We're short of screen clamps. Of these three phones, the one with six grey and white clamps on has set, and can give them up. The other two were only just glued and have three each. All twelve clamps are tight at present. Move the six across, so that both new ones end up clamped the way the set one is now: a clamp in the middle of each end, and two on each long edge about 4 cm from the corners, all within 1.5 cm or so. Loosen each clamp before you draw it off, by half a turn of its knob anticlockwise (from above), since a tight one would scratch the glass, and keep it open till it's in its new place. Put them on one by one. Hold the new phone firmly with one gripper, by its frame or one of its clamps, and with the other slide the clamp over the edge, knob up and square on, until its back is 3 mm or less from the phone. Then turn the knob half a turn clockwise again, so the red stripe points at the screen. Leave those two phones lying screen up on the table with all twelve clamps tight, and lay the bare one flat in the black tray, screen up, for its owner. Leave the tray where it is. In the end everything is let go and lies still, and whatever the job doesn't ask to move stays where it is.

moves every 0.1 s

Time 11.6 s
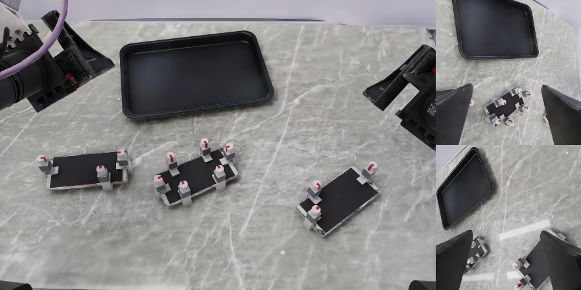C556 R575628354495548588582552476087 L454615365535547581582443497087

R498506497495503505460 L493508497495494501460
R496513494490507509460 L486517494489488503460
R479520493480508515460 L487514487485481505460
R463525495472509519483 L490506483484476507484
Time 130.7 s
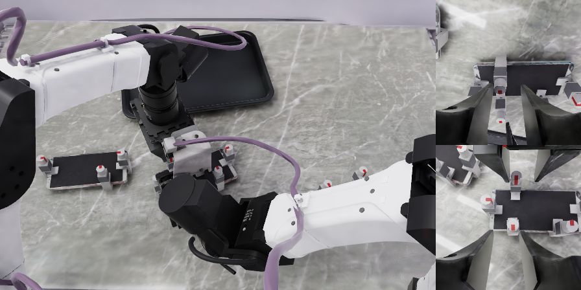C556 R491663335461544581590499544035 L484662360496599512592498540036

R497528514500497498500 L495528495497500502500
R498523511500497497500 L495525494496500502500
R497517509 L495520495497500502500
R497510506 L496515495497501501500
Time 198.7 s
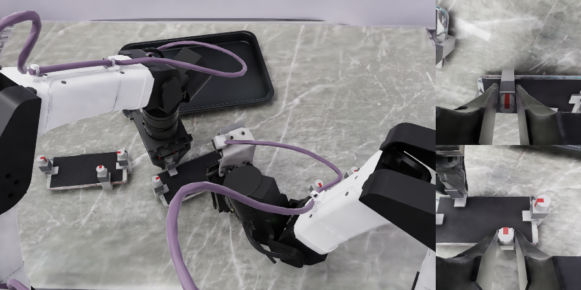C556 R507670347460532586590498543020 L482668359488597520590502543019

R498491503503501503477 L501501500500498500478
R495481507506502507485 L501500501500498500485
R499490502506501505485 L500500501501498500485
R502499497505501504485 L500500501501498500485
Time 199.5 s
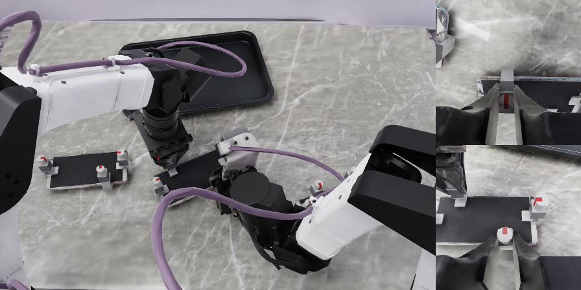C556 R507670347458527587590498544016 L482668359488597520590502544016

L492497517
L489498523
R504509497497502497490 L487498526
R508519494494501493490 L486499526501500501490
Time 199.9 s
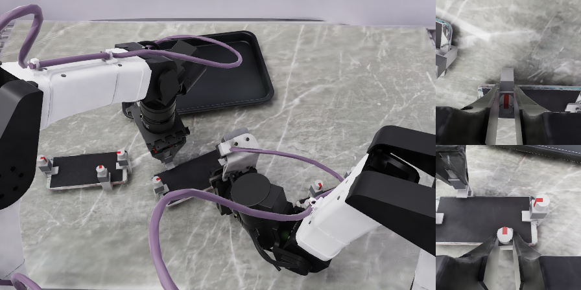C556 R507670347458526587590498544016 L479668363488597520589502545016

R504510499494501494490 L490499520
R500501504494502496490 L494497516
R500502503494502495490 L496497511
R500502501495501496490 L497497508
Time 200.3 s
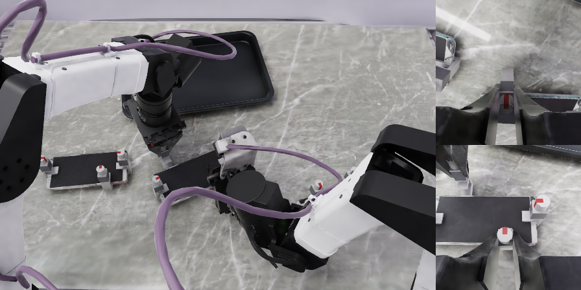C556 R507670347459529587590497543016 L478668366487597519589503545016

R500502500496500498490 L497497508
R501501500496500498490 L497497507
R501501500496500498490 L497497507
R500501500496500498490 L498497507
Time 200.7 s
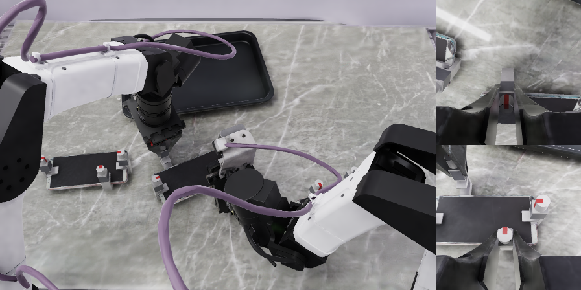C556 R507670347460530587591497542016 L478668366487597519589503545016

R501502500497500498490 L498497507
L499497506
L500498504
L501498503
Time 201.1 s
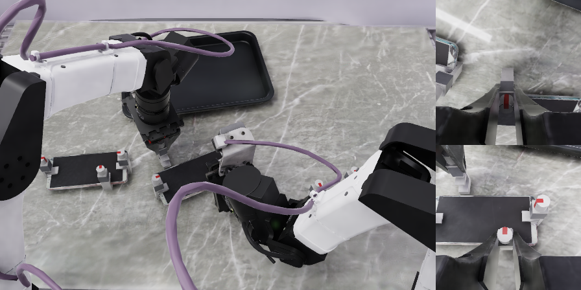C556 R507670347461532586591498542016 L477668367487597519590503544016

L501498502
L501498502
L502498502
L502499502
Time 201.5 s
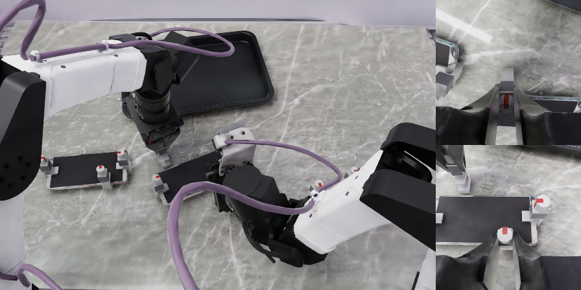C556 R507670347461532586591498542016 L477668367487597520590503544016

L502499501
hold
hold
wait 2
R500501499500499500521 L497498495498499501490
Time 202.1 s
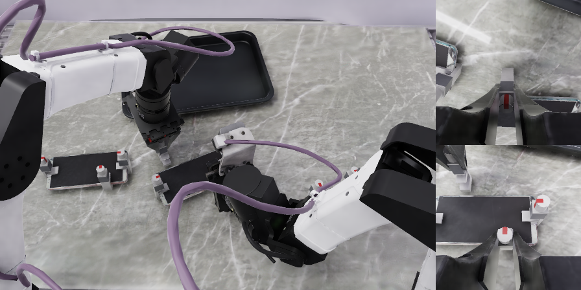C556 R507670347461532586591498542016 L477668368487597521590503544016

R500501499500499500521 L494497490496499502490
R501501499500500499520 L493487487495500503490
R500499501 L492476485494501503490
R504500500500502500500 L495461492496507501490
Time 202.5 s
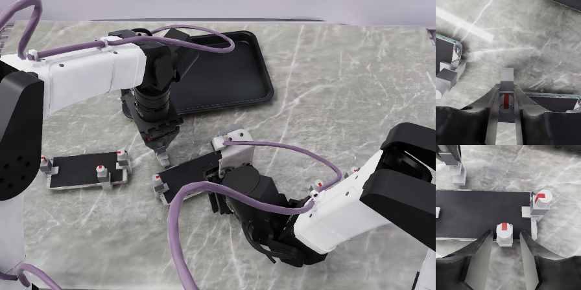C556 R508672347461535585590496543036 L477665367486597518590505543016

R508502498499503498500 L496449499499512499490
R517499489497504495500 L485449507500520498490
R525493480496506493500 L471453512500526497490
R521478475497508494500 L447467515498526498490
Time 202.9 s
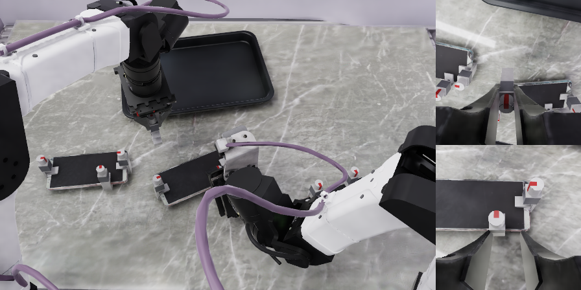C556 R512671344464540584590492542036 L473652372490597523595503530016

R512463475498509497500 L432479516497526499490
R483450484500512502500 L435487512497521499490
R460440496501514505500 L446489509499518498490
R438448504502517505500 L470490504501514497490
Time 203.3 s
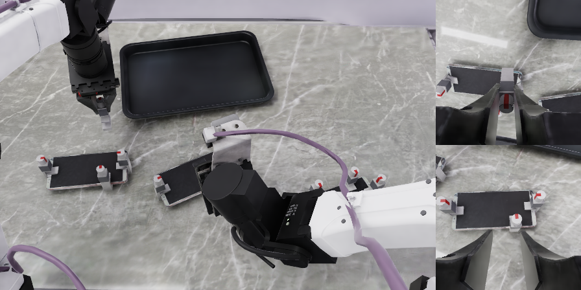C556 R504654339468538587593495537036 L450650378491597521598505519016

R434467504501518502500 L489491501502512497490
R433496503500520499500 L502492499502509496490
R432510502500520498500 L506494497501506496490
R433522502502519500496 L506495497501504496490
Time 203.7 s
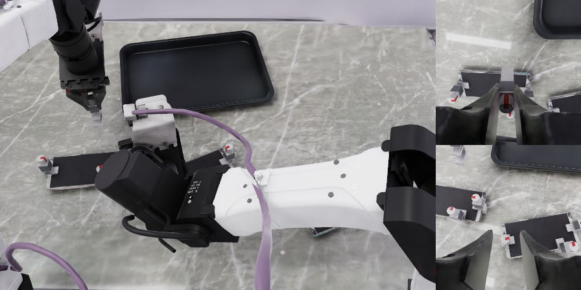C556 R477649341479538590597496525036 L448649379492597522599505512016

R435530502504518502500 L506494497501503496490
R445541501505515502500 L506494497501503496490
R453548500505512501500 L506494497501503496490
R470536499504509501500 L505495497501502497490
